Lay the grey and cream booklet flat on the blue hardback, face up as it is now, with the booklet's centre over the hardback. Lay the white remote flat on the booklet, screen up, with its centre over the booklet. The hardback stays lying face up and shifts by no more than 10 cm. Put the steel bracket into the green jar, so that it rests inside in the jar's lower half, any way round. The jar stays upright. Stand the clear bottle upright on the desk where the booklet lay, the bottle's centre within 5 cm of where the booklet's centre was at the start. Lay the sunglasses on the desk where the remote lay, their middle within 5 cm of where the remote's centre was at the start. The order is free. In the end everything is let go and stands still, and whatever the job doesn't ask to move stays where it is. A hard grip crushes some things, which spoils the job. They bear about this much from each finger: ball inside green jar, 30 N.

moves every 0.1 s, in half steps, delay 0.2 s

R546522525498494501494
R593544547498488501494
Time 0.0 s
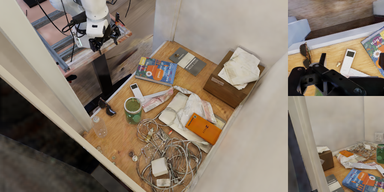C562 R463685403504600503577494563089e396583496

R635564569496484499491
R655578579496484499495
R657582581496484499491
R657582579497484499495
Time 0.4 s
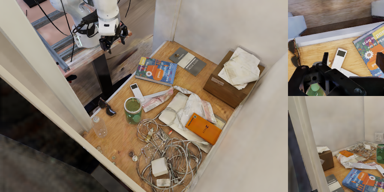C562 R476690410504600502573496569079e399582493

R657580574498484501491
R659578574500484500495
R667576571500486500491
R671576572499486498495
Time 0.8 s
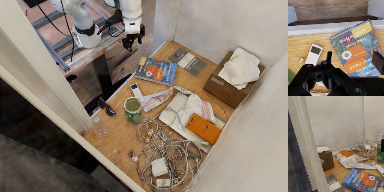C562 R498701423504600499565498576069e410579483

R673578571499486498491
R672582569498484501495
R672582568498484501489
R674584569498484501494
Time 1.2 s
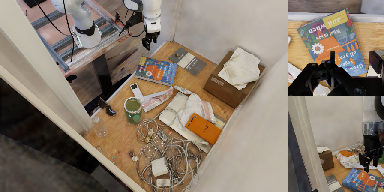C562 R523713437505600498557499582057e430580471

R669586566499484498490
R664590564499484498500
R633604547499488498495
R604616529499494498500
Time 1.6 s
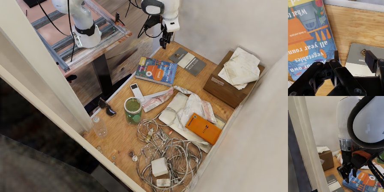C562 R545724448506600497548500588046e450587462

R568604507
R542586494
R528550489
R522520489
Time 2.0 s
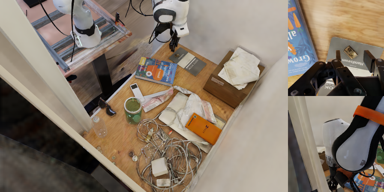C562 R555738453506600498545499589044e463595457

R518502492
R515496495
R510498499
hold
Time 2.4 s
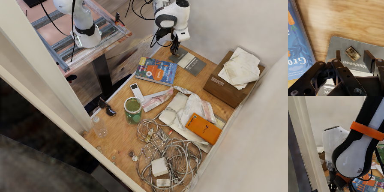C562 R558742452506600498546499589044e468599456

hold
R497504499
R497504499
R499502498
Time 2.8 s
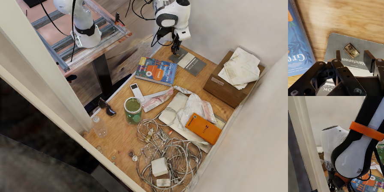C562 R559742452506600497546500589044e468599456

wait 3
R504508505
R505518509
R507532508
R506544506
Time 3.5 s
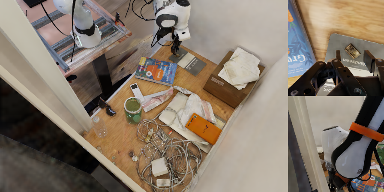C562 R559743452506600497546500589044e468600456

R507546502
R506542500
R506532500
R506522500
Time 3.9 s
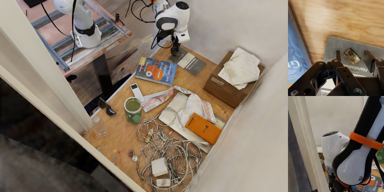C562 R559749453506600497546500589044e472603456

R506514500
R504506501
R504504499
R504504499
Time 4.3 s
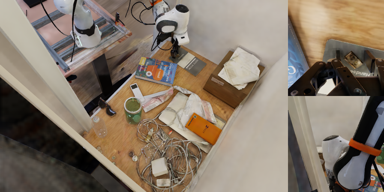C562 R559752452506600497546500589045e473605455

R504504499498500501460
R502504499498500501460
R501504502500500500460
R500506506501500502469
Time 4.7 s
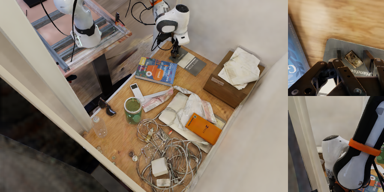C562 R560751452506600496546500589031e473605455

R496502506501500502479
R496502506501500502480
R496504506501500502480
R496504506
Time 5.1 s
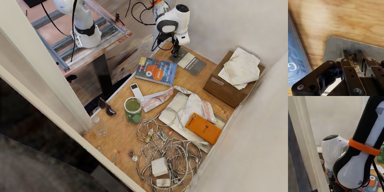C562 R560751452507600496546500589020e473605456

R496502506
R496504506
R496504506
R494474506
R492446507
R477408487501512502490
R457380466501522504482
R423378420504546505482
R393390386504564507482
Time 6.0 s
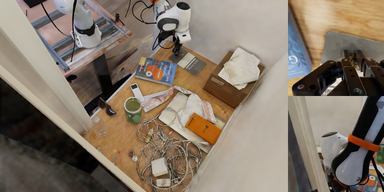C562 R562746451508600496547500588019e471602456

R371408364506578506490
R362422356506582506490
R364430362506584506490
R368432369508586506490
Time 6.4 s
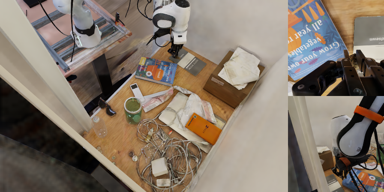C562 R551731428506600494576500565019e459593455

R374430373508586504490
R379430376509586503490
R381430377509586503490
R386432378511586501490
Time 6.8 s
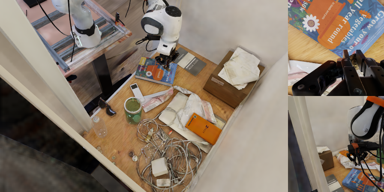C562 R534722403502600493596500526019e449588453

R394432377511586501490
R400432375510586499490
R404432374512584498490
R407432373511584496490
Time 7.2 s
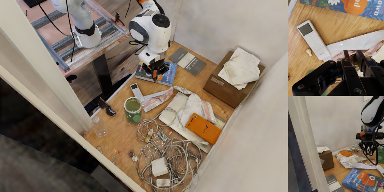C562 R519714382499600494599500488018e443586452

R411434371511584496490
R415438370511586496490
R431462386511576496490
R444486401511566496490
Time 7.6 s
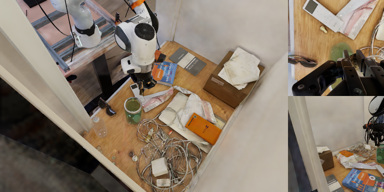C562 R503704359499600495584498446018e439586448

R473522444511542496490
R497544478511524496490
R512540504511510496490
R516524511509506495490
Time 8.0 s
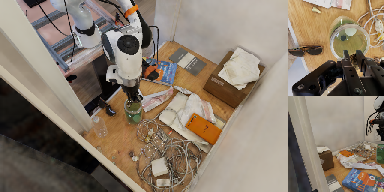C562 R492701343498600496564498423018e440589442

R516506511506504494490
R516496511504502494490
R516494511504502494490
R515496512504502494490
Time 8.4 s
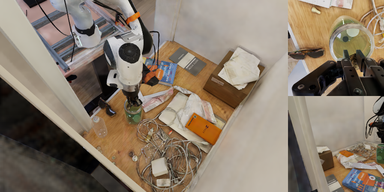C562 R492706342497600498562500421018e442591439

R512496511504502494490
R505498509
R500498506
R496498506
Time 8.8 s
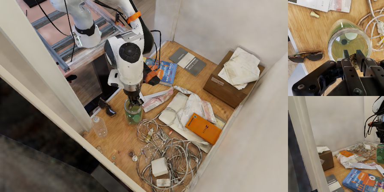C562 R494706343499600499561500421018e442591439

R495498504
R495498504
R495498504
R497498505
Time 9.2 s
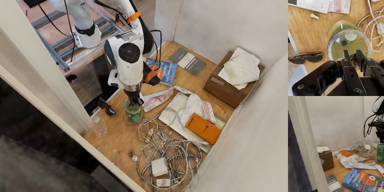C562 R495706343500600499561499420018e442591439

R499496504
R499496504
hold
hold
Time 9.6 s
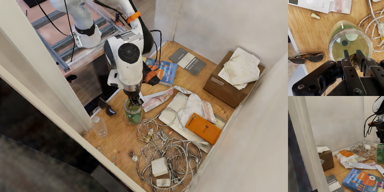C562 R494706343500600500561500421018e442591439

hold
hold
hold
R499502498
R501502496
R501502496
R501502496
R501502496
R501502496
R501502496
R501502496
R501502496
R501502496
R501502497
R503502497
R503502497
R503502497
R503502497
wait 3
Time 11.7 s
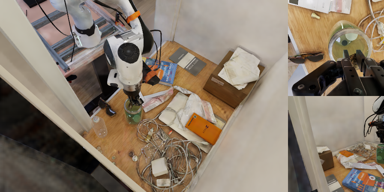C562 R494705343500600500561500421018e442591439

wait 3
R493502498
R485506494
R485510494
R486514496
R491532497
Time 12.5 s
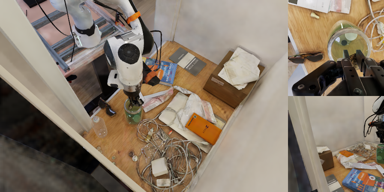C562 R494706343500600500561500421018e442591439

R493548498
R495558497
R496564495
R495560497
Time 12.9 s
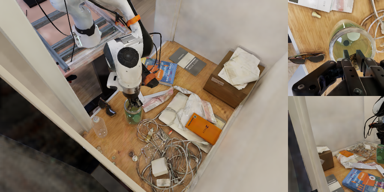C562 R493709343499600501561501421018e443592437

R493560498497498499489
R495544497
R495528497
R500500500500500500500
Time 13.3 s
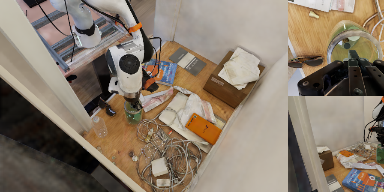C562 R493717343499600502561502421000e445595435

R500500500
hold
hold
hold
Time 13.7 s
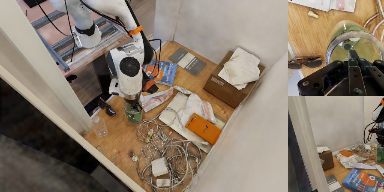C562 R493719342499600502562503421000e446596434

R499476503
R499452503
R499424503
R497402503
R514404529498486501514
R533414554498470501506
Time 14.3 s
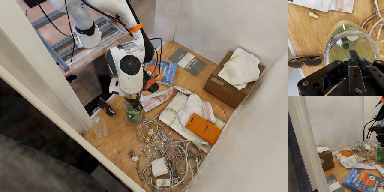C562 R494714342499600503562503421000e445595435

R562462593496446501513
R584504622494430500505
R593540640494420500518
R596554643491416499510
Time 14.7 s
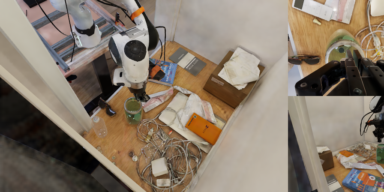C562 R502703348501600503574501432013e443591440

R594558637491414497518
R593554634490412495510
R591550630489412493518
R594552625489412493510
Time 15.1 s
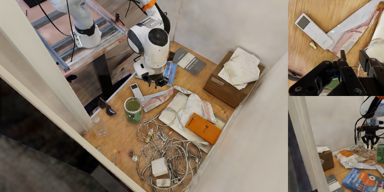C562 R523712374502600504597500474037e447590445

R598556624491412492518
R601560620492414494510
R603562620494414494519
R607562619494412494510
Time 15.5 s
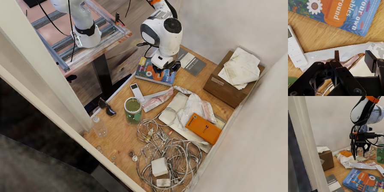C562 R537718392504600505599496513053e451591448

R614560614495412491519
R621560612495412491511
R619564604496416493518
R617570600496422493509
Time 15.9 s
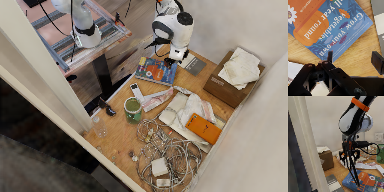C562 R553726414504600507584492554073e459596448

R597588576496440493510
R577604555496458495500
R551598525494474496500
R536582507494486496500
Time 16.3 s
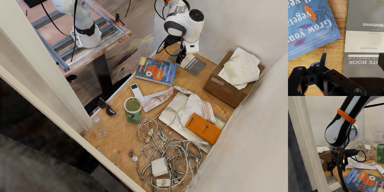C562 R567735431503599510559490580088e469604447

R525550494494492496500
R520524489492494496500
R515506489492494494500
R511500490492496494500
